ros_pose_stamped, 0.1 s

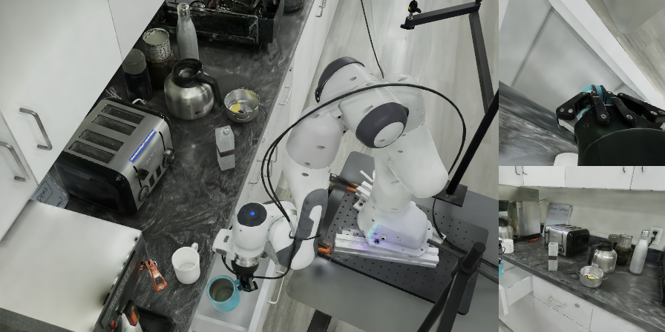R 296 357 -71, 6 6 -100, -78 63 -1, 15. Camera -20 952 1315, 27 -56 -78, -90 -44 0
pose: {position: {x: 0.2960, y: 0.3571, z: -0.0707}, orientation: {x: -0.429, y: 0.902, z: 0.016, w: 0.042}}
gripper: {position: 0.0153}

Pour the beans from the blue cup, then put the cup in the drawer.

pose: {position: {x: 0.3182, y: 0.3658, z: -0.1058}, orientation: {x: -0.431, y: 0.896, z: 0.047, w: 0.098}}
gripper: {position: 0.0002}
